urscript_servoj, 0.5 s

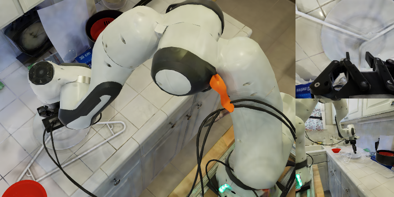R joints 15 31 9 -114 -27 152 68, 587 250 60, 17 -6 -98, 34 94 1, 44. Camera 14 410 1077, 33 -35 -87, -73 -69 0
servoj([0.2535, 0.5387, 0.1592, -1.9984, -0.4785, 2.6514, 1.1941])
rq_move(127)

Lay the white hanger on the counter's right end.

servoj([0.2623, 0.6112, 0.1468, -1.9370, -0.4877, 2.6773, 1.1886])
rq_move(128)
